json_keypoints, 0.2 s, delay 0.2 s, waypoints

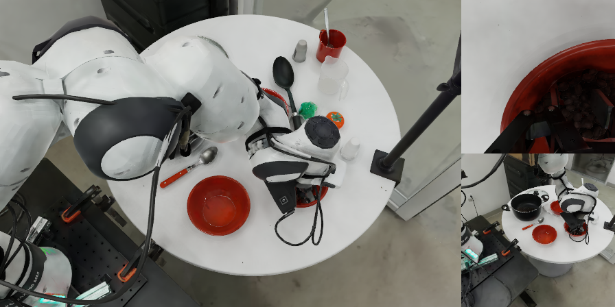R 568 -274 24, 3 4 -100, 40 92 5, 39. Camera 181 -385 950, 35 30 -89, 65 -76 0
{"arm": {"points": [564.3, -278.8, 144.0, 556.3, -301.7, 22.8, 579.8, -247.2, 25.5]}}

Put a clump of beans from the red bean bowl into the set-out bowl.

{"arm": {"points": [564.3, -277.5, 141.2, 556.3, -300.2, 20.0, 579.8, -245.7, 22.8]}}
